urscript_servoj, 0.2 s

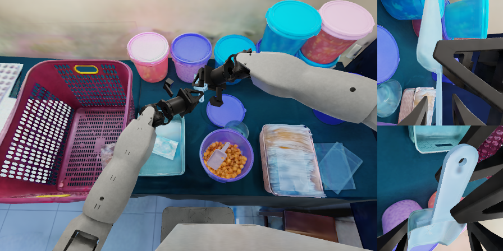R joints -62 -38 86 89 48 30 28, 616 21 291, 21 59 -78, -14 81 57, 61. L joints 0 21 -19 -102 104 34 -18, 561 26 297, 57 -76 -29, 7 -31 95, 26. Torso joints -88. Base. Head 0 66. Camera 166 61 896, 41 1 -91, 1 -100 0
servoj([-1.0860, -0.6563, 1.5055, 1.5497, 0.8414, 0.5192, 0.4940]) # right
rq_move(83) # right
servoj([0.0074, 0.3579, -0.3400, -1.7824, 1.8083, 0.5869, -0.3173]) # left
rq_move(180) # left
set_torso([-0.088])
set_base([0.000, 0.000, 0.0000])
set_head([0.0000, 1.1560])

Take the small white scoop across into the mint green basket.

rq_move(96) # right
servoj([0.0121, 0.3593, -0.3571, -1.7824, 1.8088, 0.5733, -0.3117]) # left
set_head([0.0000, 1.1577])
